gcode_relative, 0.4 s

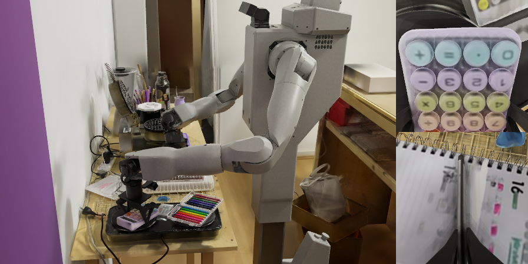R 455 -6 100, -12 64 -76, 98 19 0, 9. L 612 401 76, -5 -7 -100, -76 65 -1, 88. Camera 516 1806 912, -8 -94 -34, -100 9 0

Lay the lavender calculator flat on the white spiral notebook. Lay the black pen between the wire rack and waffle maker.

T1 G91 G1 X-1.3 Y-3.9 Z16.0 A0.0 B0.0 C0.0 S0.0
T2 G91 G1 X-2.6 Y-4.2 Z20.4 A-0.3 B-0.2 C0.3 S67.6
